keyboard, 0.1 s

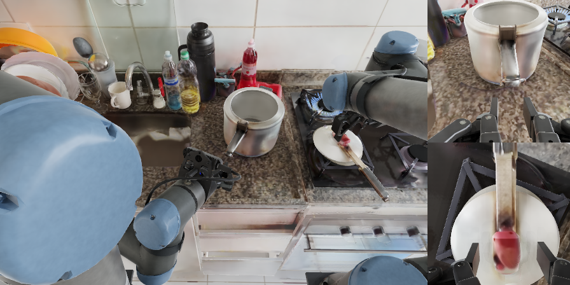R 400 625 544, 1 100 0, -94 1 -35, 62. L 9 602 421, 38 50 78, 90 0 -44, 28. Camera 761, -1 77 64, 100 1 0

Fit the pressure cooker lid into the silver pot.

R> f2 L> d1 s1
